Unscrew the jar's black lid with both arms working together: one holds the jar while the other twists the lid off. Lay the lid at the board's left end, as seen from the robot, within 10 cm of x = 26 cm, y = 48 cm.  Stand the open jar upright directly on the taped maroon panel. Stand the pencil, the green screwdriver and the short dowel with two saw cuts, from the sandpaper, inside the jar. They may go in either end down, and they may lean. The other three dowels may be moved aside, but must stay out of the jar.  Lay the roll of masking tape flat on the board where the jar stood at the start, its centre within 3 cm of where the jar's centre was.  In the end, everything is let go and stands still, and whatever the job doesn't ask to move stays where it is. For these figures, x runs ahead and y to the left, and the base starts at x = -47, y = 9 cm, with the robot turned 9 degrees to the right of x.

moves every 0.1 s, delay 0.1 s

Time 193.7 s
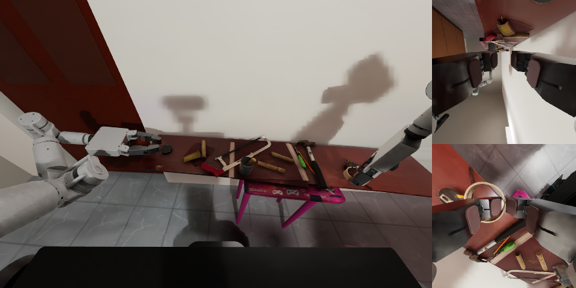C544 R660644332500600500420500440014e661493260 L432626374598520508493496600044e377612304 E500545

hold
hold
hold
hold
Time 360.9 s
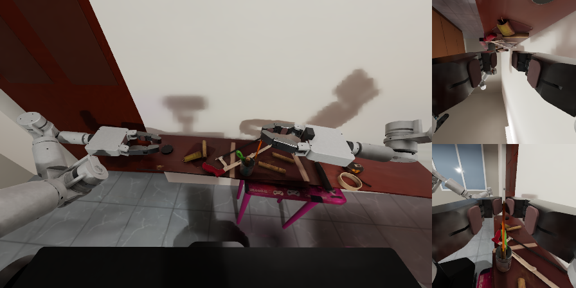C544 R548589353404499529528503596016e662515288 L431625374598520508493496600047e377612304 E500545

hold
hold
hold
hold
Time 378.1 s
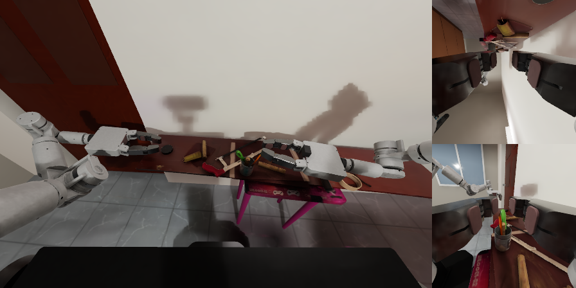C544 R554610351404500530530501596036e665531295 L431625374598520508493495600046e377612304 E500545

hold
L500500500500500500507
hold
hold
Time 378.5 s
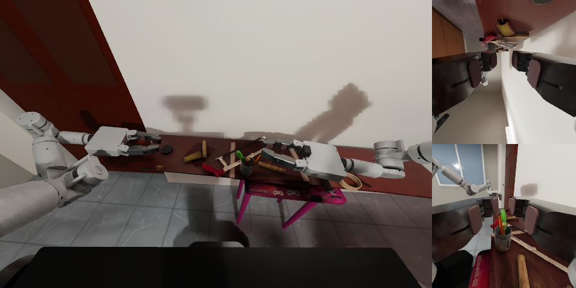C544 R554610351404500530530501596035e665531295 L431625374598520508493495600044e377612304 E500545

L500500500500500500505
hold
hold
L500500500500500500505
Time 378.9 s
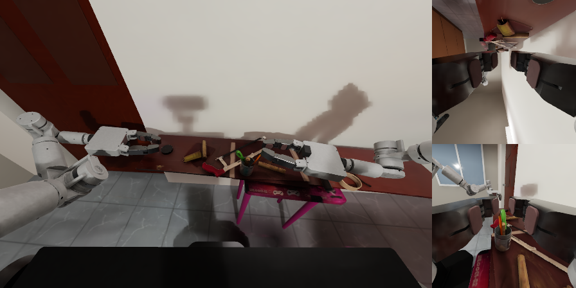C544 R554610351404500530530501596036e665531295 L431625374598520508493495600044e377612304 E500545

hold
hold
L500500500500500500505
hold
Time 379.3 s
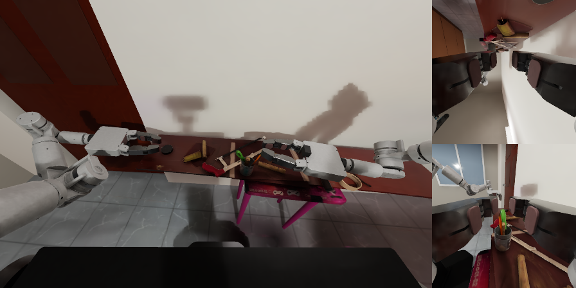C544 R554610351404500530530501596036e665531295 L431625374598520508493495600047e377612304 E500545

hold
hold
hold
hold
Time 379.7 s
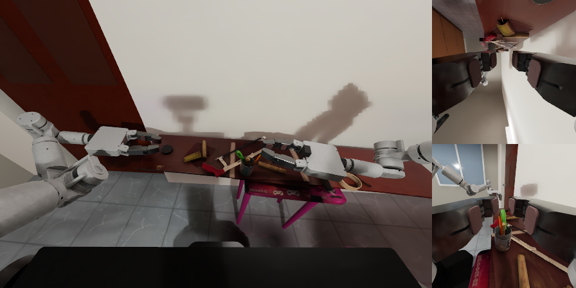C544 R554610351404500530530501596035e665531295 L431625374598520508493495600045e377612304 E500545

hold
hold
hold
hold
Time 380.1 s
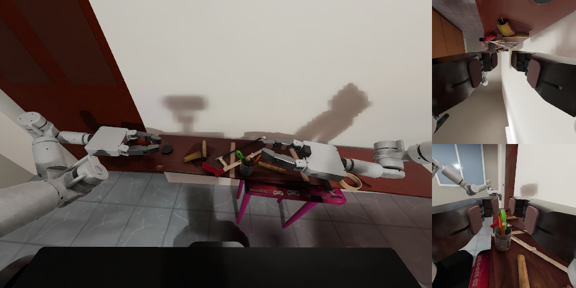C544 R554610351404500530530501596036e665531295 L431625374598520508493495600044e377612304 E500545

hold
hold
hold
L500500500500500500505
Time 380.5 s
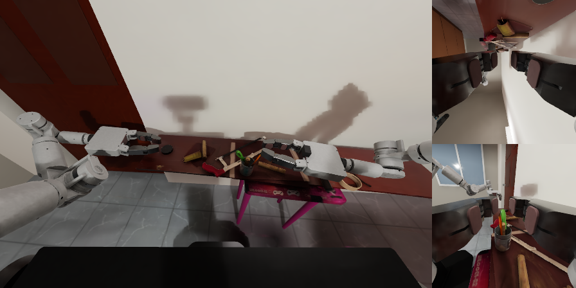C544 R554610351404500530530501596035e665531295 L431625374598520508493495600045e377612304 E500545

hold
hold
L500500500500500500505
hold
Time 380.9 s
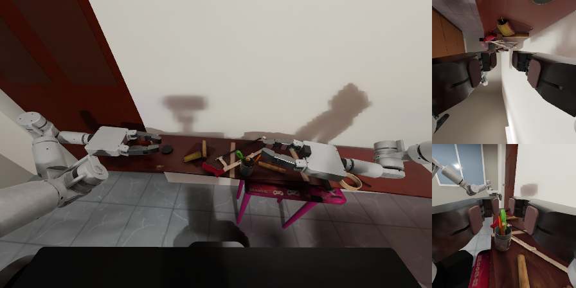C544 R554610351404500530530501596035e665531295 L431625374598520508493495600047e377612304 E500545

hold
L500500500500500500505
hold
hold
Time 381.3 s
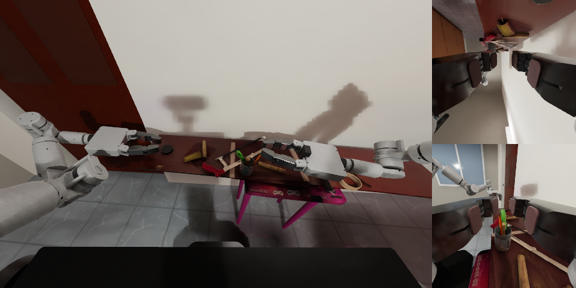C544 R554610351404500530530501596036e665531295 L431625374598520508493495600043e377612304 E500545

L500500500500500500506
hold
hold
L500500500500500500506
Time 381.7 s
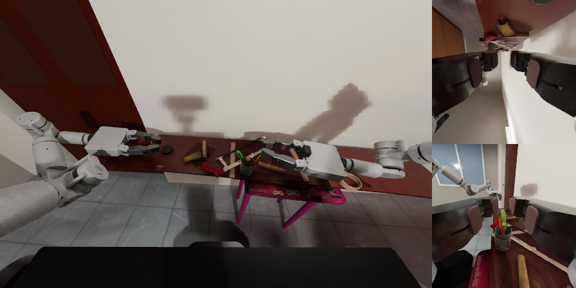C544 R554610351404500530530501596035e665531295 L431625374598520508493495600044e377612304 E500545

hold
hold
hold
hold
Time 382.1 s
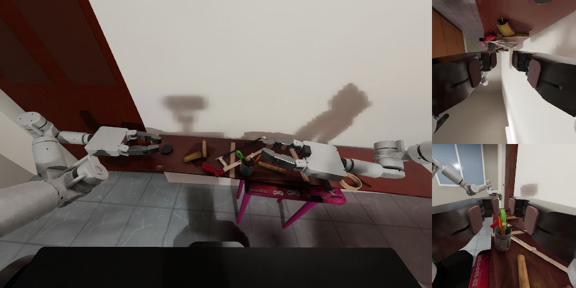C544 R554610351404500530530501596035e665531295 L431625374598520508493495600047e377612304 E500545

hold
hold
hold
hold
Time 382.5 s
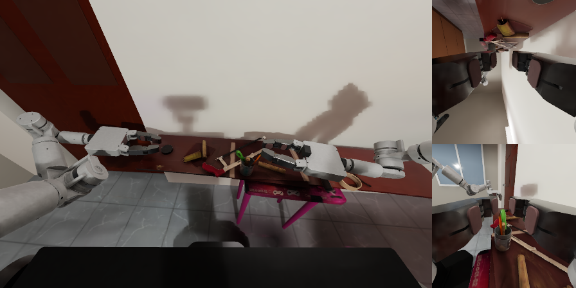C544 R554610351404500530530501596036e665531295 L431625374598520508493495600045e377612304 E500545

hold
hold
hold
hold
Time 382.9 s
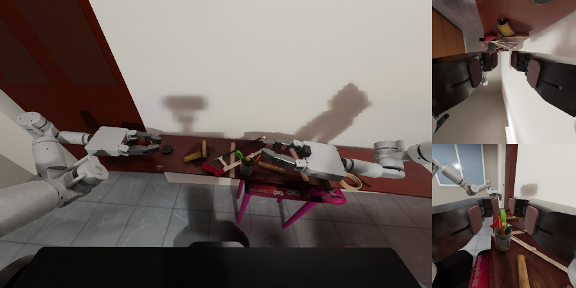C544 R554610351404500530530501596035e665531295 L431625374598520508493495600044e377612304 E500545

hold
hold
hold
hold
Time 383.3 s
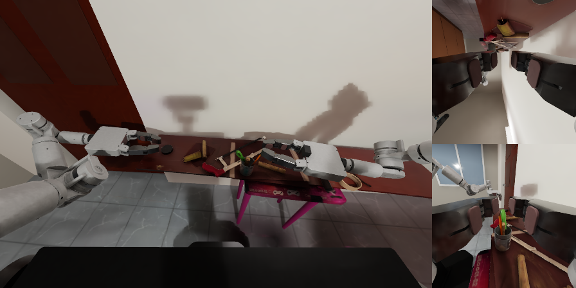C544 R554610351404500530530501596036e665531295 L431625374598520508493495600046e377612304 E500545

hold
hold
L500500500500500500505
hold
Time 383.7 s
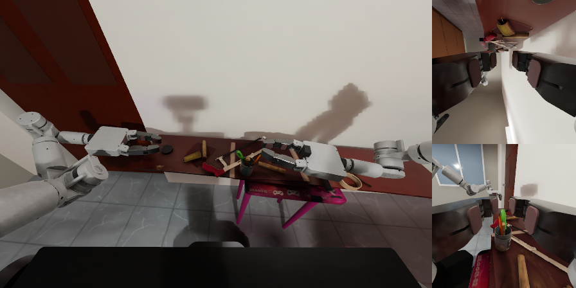C544 R554610351404500530530501596035e665531295 L431625374598520508493495600047e377612304 E500545

hold
L500500500500500500507
hold
hold
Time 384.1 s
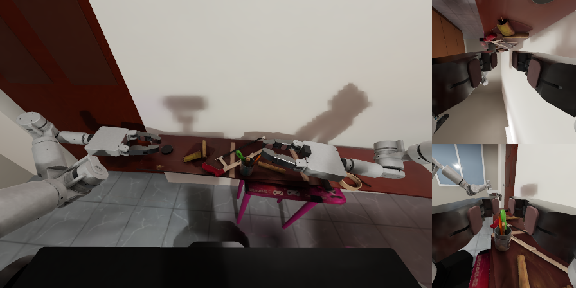C544 R554610351404500530530501596035e665531295 L431625374598520508493495600044e377612304 E500545

L499500500500500500505
hold
hold
L500500500500500500506
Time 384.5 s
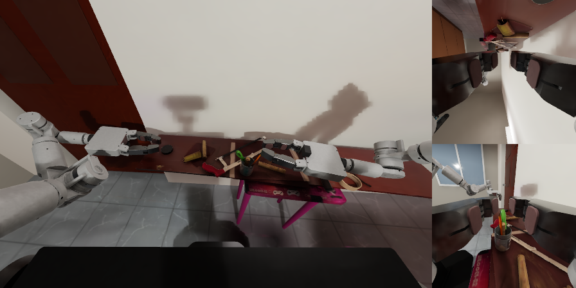C544 R554610351404500530530501596036e665531295 L431625374598520508493495600044e377612304 E500545

hold
hold
L500500500500500500505
hold
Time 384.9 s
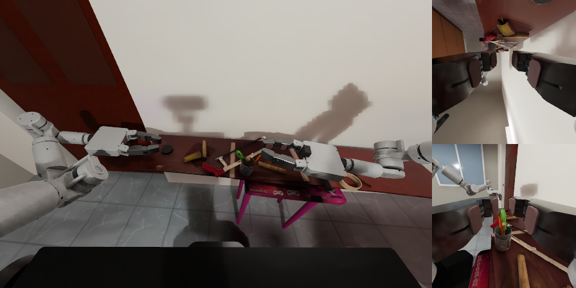C544 R554610351404500530530501596035e665531295 L431625374598520508493495600047e377612304 E500545

hold
L500499500500500500505
R503495499 L500499500500500500540
R506490498 L500500500500500500540
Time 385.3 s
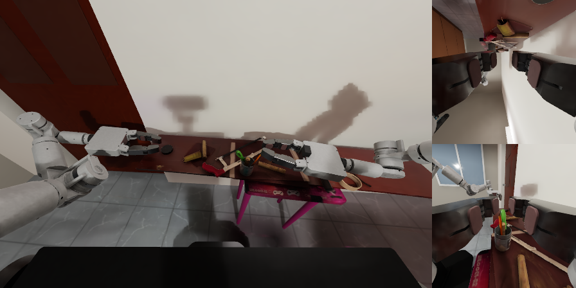C544 R555609351404500530530501596035e665531295 L431625374598520508493495600058e377612304 E500545

R508487498 L500500500500500500531
R508487498 L500500500500500500516
R506491498 L500500500500500500506
R507492498500500500540
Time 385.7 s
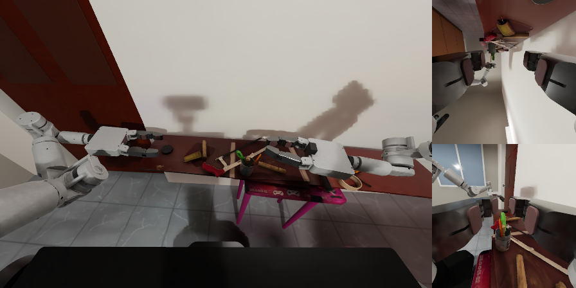C544 R558605350404500530530501596036e666527292 L431625374598520508493495600102e377612304 E500545

R508491498500500500540
R508491498500500499540
R507492498500500500526
R507493499501500500510
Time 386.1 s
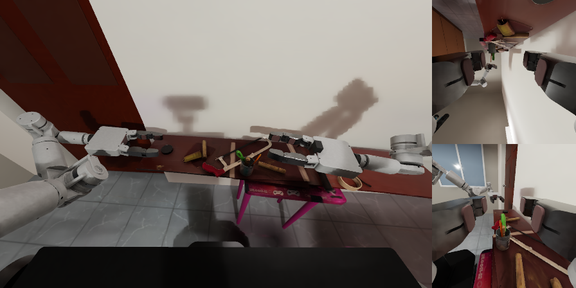C544 R561601349404501529529501596096e667524289 L431625374598520508493495600101e377612304 E500545

R506494499
R504495499
R504495499
R505495499
